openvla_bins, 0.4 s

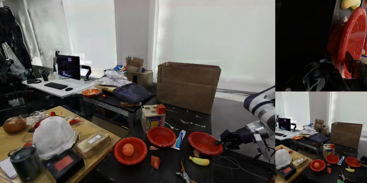R 458 304 677, -81 51 30, -57 -79 -22, 28. Camera 564, 1 -93 -36

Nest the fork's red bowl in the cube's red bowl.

125 130 129 128 128 128 82
